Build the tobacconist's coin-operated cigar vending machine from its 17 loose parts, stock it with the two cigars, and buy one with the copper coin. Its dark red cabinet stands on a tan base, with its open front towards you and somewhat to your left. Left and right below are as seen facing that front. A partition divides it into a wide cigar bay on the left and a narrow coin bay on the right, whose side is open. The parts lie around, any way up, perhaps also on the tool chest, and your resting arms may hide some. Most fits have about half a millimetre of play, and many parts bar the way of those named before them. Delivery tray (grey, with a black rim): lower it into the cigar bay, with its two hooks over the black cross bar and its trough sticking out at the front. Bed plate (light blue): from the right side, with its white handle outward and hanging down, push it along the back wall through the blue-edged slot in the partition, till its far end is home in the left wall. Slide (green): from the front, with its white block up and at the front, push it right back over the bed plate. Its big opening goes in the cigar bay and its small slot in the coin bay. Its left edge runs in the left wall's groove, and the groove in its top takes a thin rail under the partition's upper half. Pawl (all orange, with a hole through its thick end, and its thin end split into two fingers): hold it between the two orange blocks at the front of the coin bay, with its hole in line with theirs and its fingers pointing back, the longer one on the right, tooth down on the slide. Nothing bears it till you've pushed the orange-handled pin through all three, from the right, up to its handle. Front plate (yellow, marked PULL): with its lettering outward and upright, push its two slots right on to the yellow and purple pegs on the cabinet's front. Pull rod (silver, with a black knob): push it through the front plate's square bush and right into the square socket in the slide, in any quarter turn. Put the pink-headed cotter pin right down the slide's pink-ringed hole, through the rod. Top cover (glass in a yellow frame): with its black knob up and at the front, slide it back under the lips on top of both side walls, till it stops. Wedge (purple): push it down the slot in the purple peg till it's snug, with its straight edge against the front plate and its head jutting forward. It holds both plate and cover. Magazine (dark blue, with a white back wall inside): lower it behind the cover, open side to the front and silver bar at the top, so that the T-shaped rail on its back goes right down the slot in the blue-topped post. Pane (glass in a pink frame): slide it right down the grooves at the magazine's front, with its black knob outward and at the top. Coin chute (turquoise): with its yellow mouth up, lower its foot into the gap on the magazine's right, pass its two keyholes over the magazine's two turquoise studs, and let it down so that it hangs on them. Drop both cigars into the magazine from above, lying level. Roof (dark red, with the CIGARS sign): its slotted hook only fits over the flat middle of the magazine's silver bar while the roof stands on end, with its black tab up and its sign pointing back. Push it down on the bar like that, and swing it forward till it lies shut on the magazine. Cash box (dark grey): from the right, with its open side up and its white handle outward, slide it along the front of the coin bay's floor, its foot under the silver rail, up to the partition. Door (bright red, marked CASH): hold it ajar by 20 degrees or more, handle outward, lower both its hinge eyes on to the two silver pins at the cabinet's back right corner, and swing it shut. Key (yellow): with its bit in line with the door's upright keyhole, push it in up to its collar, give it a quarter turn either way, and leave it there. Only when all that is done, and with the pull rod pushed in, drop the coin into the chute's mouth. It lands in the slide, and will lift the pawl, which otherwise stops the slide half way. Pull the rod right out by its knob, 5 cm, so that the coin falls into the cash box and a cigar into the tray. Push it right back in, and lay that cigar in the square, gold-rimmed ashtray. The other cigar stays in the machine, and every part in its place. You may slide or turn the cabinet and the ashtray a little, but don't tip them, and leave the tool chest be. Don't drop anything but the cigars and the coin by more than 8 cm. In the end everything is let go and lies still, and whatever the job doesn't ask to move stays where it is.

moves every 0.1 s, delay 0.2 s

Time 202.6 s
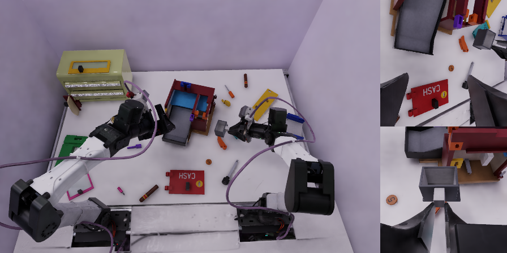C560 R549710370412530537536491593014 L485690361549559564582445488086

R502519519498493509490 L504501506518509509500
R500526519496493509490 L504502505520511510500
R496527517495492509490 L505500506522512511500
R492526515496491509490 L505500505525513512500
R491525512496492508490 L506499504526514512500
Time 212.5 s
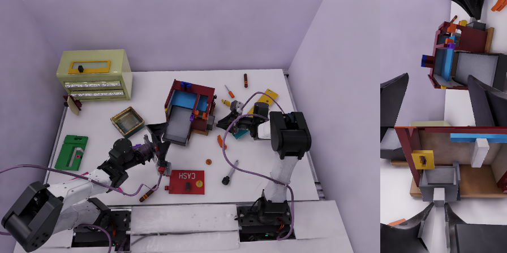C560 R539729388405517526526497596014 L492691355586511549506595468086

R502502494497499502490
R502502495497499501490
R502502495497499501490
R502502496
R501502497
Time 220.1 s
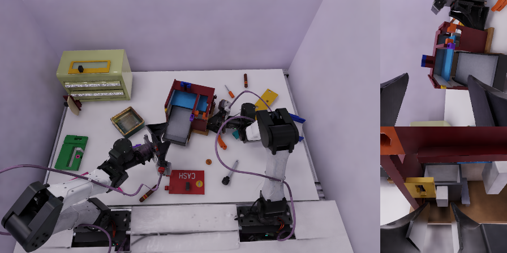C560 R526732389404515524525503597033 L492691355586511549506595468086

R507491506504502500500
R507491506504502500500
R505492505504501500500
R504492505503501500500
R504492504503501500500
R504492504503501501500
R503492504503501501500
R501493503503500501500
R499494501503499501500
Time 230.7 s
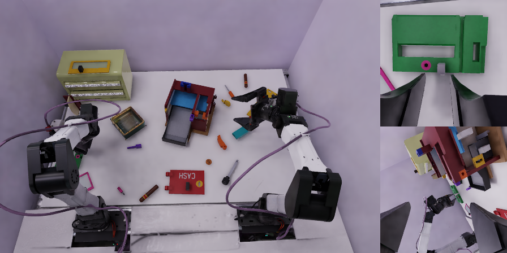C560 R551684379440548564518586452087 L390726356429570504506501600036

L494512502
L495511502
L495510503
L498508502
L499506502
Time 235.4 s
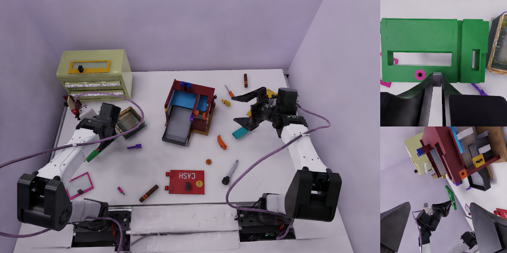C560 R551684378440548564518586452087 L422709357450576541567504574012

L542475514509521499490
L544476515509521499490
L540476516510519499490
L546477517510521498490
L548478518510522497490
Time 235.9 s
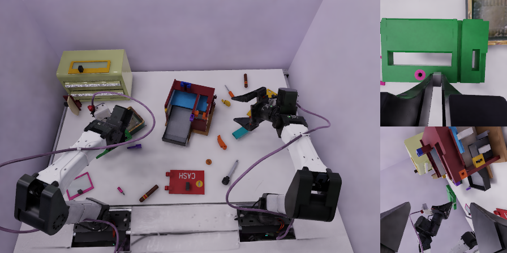C560 R551684378440548564518586452087 L433708356459576550581505559012

L545478518510520497490
L551479518510522496490
L554480517510522496490
L551482517509520497490
L555483516509521496490
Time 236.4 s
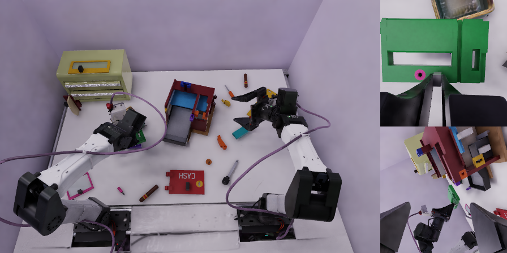C560 R551684378440548564518586452087 L448707356474577559593504536012

L557483516510521495490
L555482516510520495490
L559482515510522494490
L561482516510522494490
L556482516510519494490
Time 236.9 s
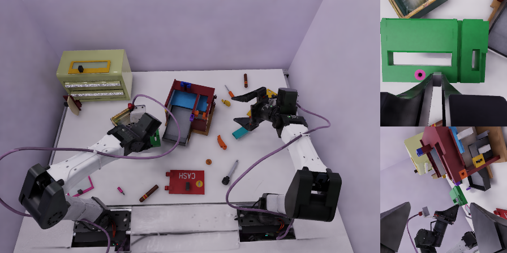C560 R551684378440548564518586452087 L462708356486577562599505516012

L558482516510519494490
L559482516510519493490
L558481517510519493490
L558480517510518492490
L554478519510516492490
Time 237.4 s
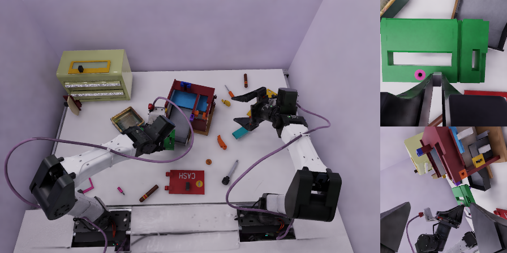C560 R551684378440548564518586452087 L478711356500578563600505494012

L551476519511515491490
L542476518511512491490
L539475517511511491490
L537474517510510491490
L537474517510509491490
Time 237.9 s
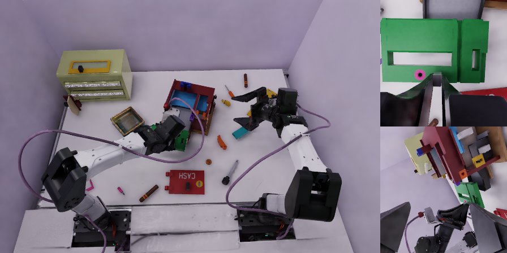C560 R551684378440548564518586452087 L487712358508578562598505481012

L534474519510507491490
L531474519510506491490
L528474521510504492490
L527474522510504492490
L525474523510503491490
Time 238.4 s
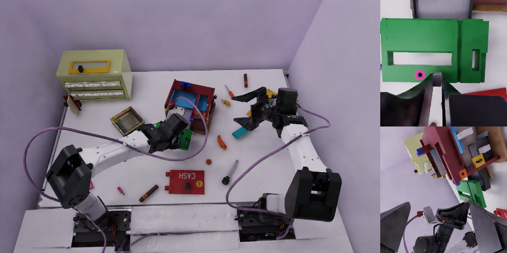C560 R551684378440548564518586452087 L491712360511578562597505477012

L524475521509503491490
L522475519509503491490
L521474518510503491490
L519474517510502492490
L518474517510502492490
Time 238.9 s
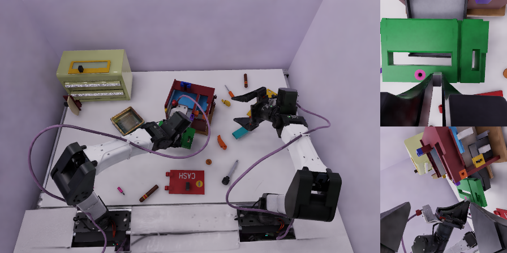C560 R551684378440548564518586452087 L493712362512578562597504475012

L518474517510502492490
L517476516509502492490
L514480513508501493490
L510487509506501495490
L505491505504500497490
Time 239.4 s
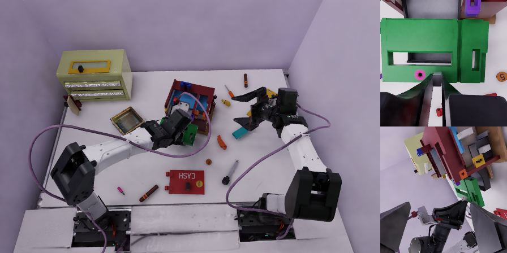C560 R551684378440548564518586452087 L497708365517574565596502474012

L503494502
L501496501
L499497500
L499497500
L499497499
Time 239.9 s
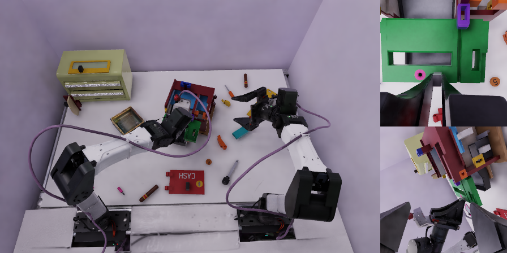C560 R551684378440548564518586452087 L498707366519571567596500473012

L499498499
L499497499
L499498499
L499498499
L499498499
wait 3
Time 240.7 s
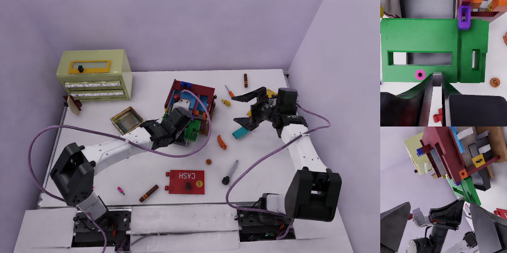C560 R551684378440548564518586452087 L498706367519571568596500474012

L500502499
L500502499
L500502501
L500502502
L501503503
L503503503498500500490
L504503504
L504504505
L504505505
L505505505
L505506505
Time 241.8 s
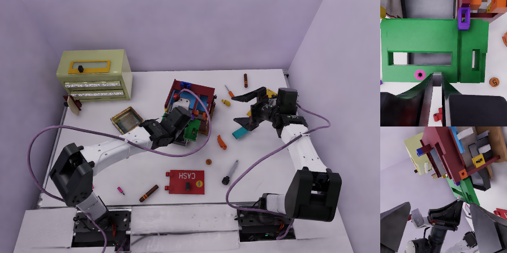C560 R551684378440548564518586452087 L498705367518571568597500474012

L505506505
L504505504
L502505503
L501505501
L501504499
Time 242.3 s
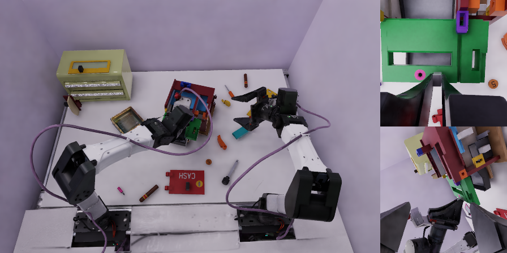C560 R551684378440548564518586452087 L499705368518571568597500474012

L501504498
L500503498
L500502498
L499502499
L499502499
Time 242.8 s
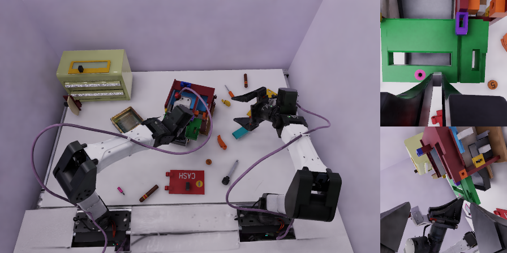C560 R551684378440548564518586452087 L499706368519571567597499474012

L499502499
L499502499
L499501499
L499502499
L499502499
L499502499
L499502499
L499502500
L498502502
L499502502
L499502503
L499503504
L499502504
L500501505
L501499505
L501498506
L502497506
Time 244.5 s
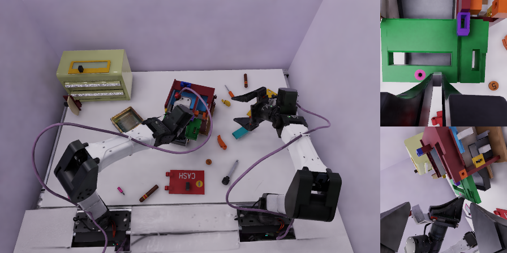C560 R551684378440548564518586452087 L499707369518572567597499475012

L502495507
L503494508
L503493509
L504492510
L504490511
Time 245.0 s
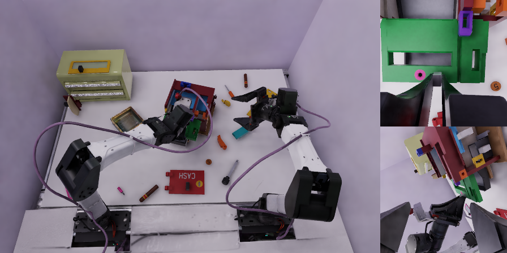C560 R551684378440548564518586452087 L499709369518573566597500474012

L504489511503500498490
L504489511503500498490
L504489511503500498490
L504490511503500498490
L504490511503500498490
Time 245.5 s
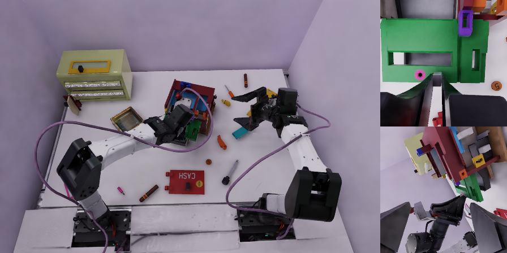C560 R551684378440548564518586452087 L499709369517574565597500474012

L504489511503500498490
L504490511503500498490
L504490511504500498490
L504491510504500498490
L504491510505500497490
L504491510505500497490
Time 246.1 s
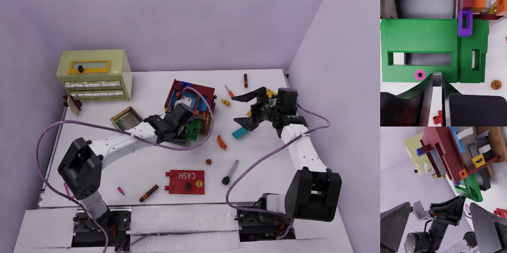C560 R551684378440548564518586452087 L499709369517575564596500474012

L504491510505500497490
L504491510505500498490
L504491510505500498490
L504491510505500497490
L503491510505500497490
L503491510505500497490
L504491510505500497490
L504490508505500497490
L504490505505500497490
L503489503505500497490
L502488501505500498490
L502488500505500497490
L501487498505500498490
L501487500505500498490
L501487502505500498490
L503487501505500497490
L504487500505500497490
L506487500505500497490
L507487499505500498490
L507487499505500497490
L507487499505500497490
L504487500505500497490
L502487501505500497490
L500487502505500498490
L499487502505500498490
L497487502505500498490
L496487503505500498490
L495487503505500498490
L496487503505500498490
L497487503505500498490
L498488504505500498490
L499488505505500498490
L499489506505500498490
L501489506505500497490
L502489506505500498490
L503490507505500498490
L504490508505500498490
L504490508505500498490
L504490508505500497490
L504490508505500497490
L504490508505500498490
L504490508505500498490
L504490507505500498490
L504490507505500498490
L504491507505500498490
L504491507505500498490
L504490507505500498490
L504490507505500498490
L504490507505500498490
L504491507505500498490
L504491507505500498490
L504490507505500498490
L503490506505500498490
L503489504505500498490
L502489502505500498490
L502488501505500498490
L501488499505500498490
L501487498505500498490
L500487499505500498490
L500487501505500498490
L502487501505500498490
L504487500505500498490
L505487499505500498490
L507487499505500498490
L507487499505500498490
L506487499505500498490
L504487500505500498490
L502487501505500498490
L499487502504499498490
L498487502504499498490
L497487502504500498490
L495487503505500498490
L495487503504500498490
L495487502504500498490
L497486502504500498490
L499485501504500498490
L500483501504500498490
L501482500504500498490
L501482500504500498490
L501482500504500498490
L501484500504500498490
L501486500504500498490
L501488500504500498490
L501490501504500498490
L501492501504500498490
L501493500504500498490
L501493500504500498490
L501493501504500498490
L501493502504500498490
L501493504504499498490
L501493505504499498490
L502492506504499498490
L502492507504499498490
L503492509504499498490
L503492509504499498490
L503492509504499498490
L503491508504499498490
L503492508504500498490
L503492508504499498490
L503492508504499498490
L503492508504499498490
L503492508504499498490
L502492509504499498490
L503492508504499498490
L503492508504499498490
L503492509504499498490
L503492508504499498490
L503492508504499498490
L502492508504499498490
L502492505504500498490
L502492502504500498490
L502492500504500498490
L501493497504500498490
L500493495504500498490
L499493492504500498490
L498495491503499499490
L497499489
L497503489
L495508487
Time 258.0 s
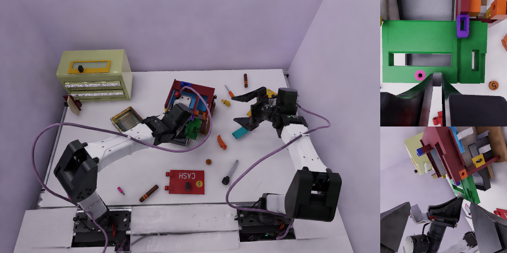C560 R551684379440548564518586453087 L499705370520570568596499473012

L495511487496499502490
L495510487496499502490
L495510487496499502490
L495510487496499502490
L495510487496499502490
L494510488495499502490
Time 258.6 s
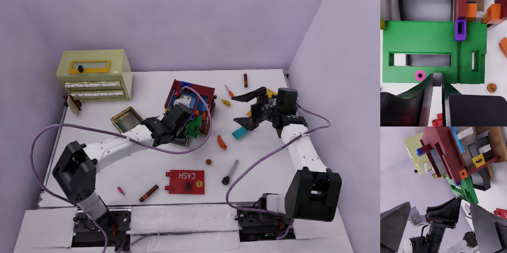C560 R551684379440548564518586453087 L500704370520569570596499473012

L494510489495499502490
L494510492495499502490
L494509492495500503490
L495509493496500503490
L495508494496501503490
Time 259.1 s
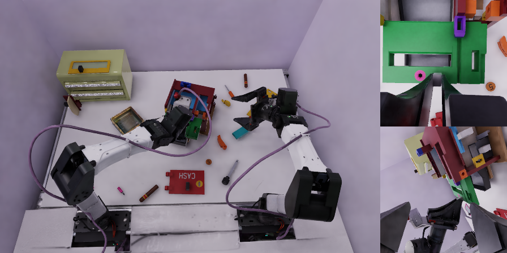C560 R551684379440548564518586453087 L499704368520569570597498474012

L498506496497501502490
L499504498
L501502499
L502501500
L502501500
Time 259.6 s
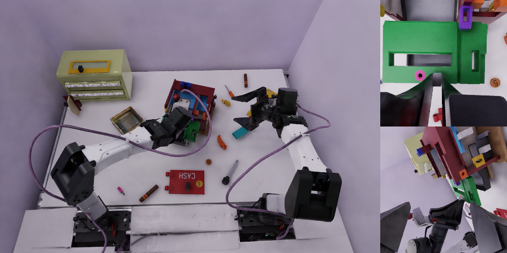C560 R551684379440548564518586453087 L498706367518571568597500475012

L502501501
L502501501
hold
hold
hold
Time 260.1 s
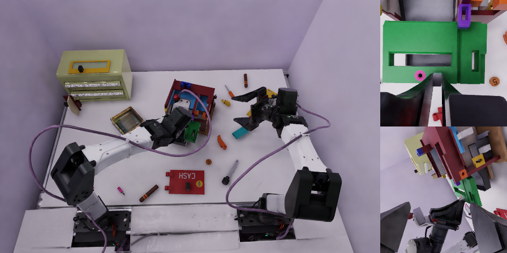C560 R551684379440548564518586453087 L498706366518572567597499474012

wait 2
L501500502503500499490
L501499503505500498490
L501499503507500498490
L500497503509500498490
L500492505509500498490
L500487507508499498490
L500484510507499498490
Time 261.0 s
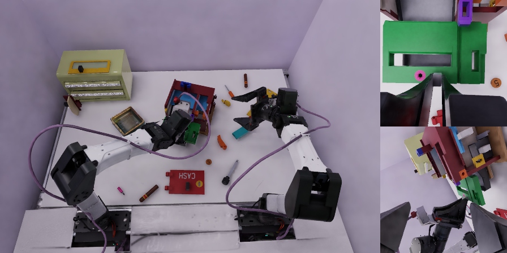C560 R551684379440548564518586453087 L498710366520571568596499473012

L499484510507499499490
L499485509506499499490
L499486507506499499490
L499486506505499499490
L499486506505499499490
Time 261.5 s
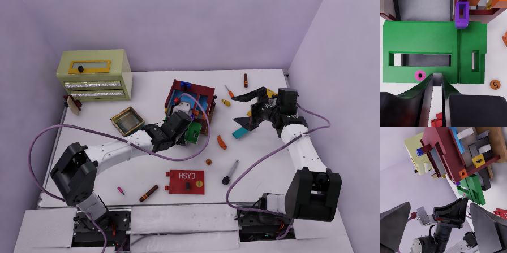C560 R551684379440548564518586453087 L499709367521569569596498473012

L498487506505499500490
L499487506505499499490
L499488505504499499490
L500490503503499499490
L500495502
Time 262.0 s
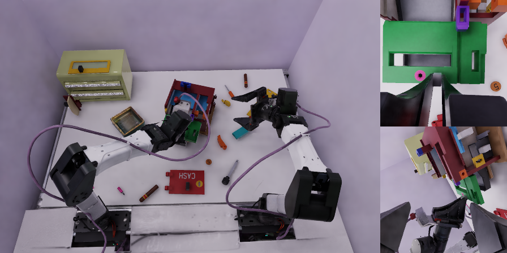C560 R551684379440548564518586453087 L499707368521567571596499473012

L501498501
hold
hold
hold
L501502500
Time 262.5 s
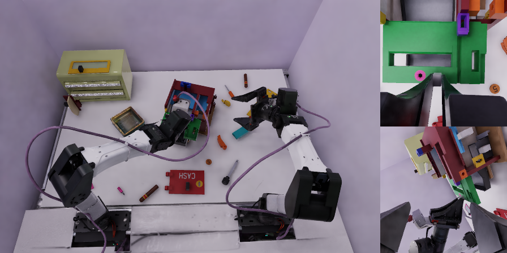C560 R551684379440548564518586453087 L499706368520565573596499474012

L500503499
L500503499
L500503499
L500503499
L499503499
L500504500
L500504501
L501505501
L501506501
L501506502
L502506502
L502506503
L502506504
L502506505
L502506505
L502506506
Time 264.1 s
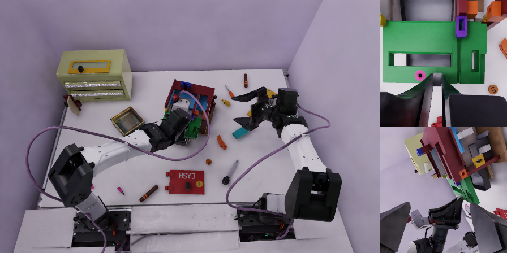C560 R551684379440548564518586453087 L499705369521565573596499474012

L502506507
L501505508
L501505508
L500504508
L501504510
